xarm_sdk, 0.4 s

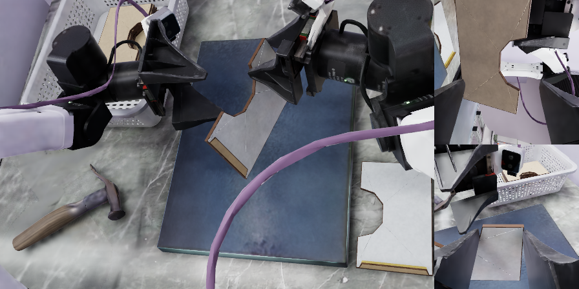R 366 -45 218, 35 94 1, 94 -35 -1, 50. L 331 40 192, 9 -99 -5, 7 -4 100, 85. Camera -19 -189 717, 43 33 -84, 13 -95 -30
right.set_servo_cartesian([366.2, -45.0, 218.2, -40.8, -89.2, -69.7])
right.set_gripper_position(495)
left.set_servo_cartesian([330.7, 40.3, 192.5, 92.6, 3.6, 5.4])
left.set_gripper_position(844)

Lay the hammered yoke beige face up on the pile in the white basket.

right.set_servo_cartesian([360.3, -56.8, 271.9, -1.5, -75.4, -112.7])
right.set_gripper_position(78)
left.set_servo_cartesian([336.9, 22.7, 208.5, 88.8, 2.1, 10.3])
left.set_gripper_position(849)
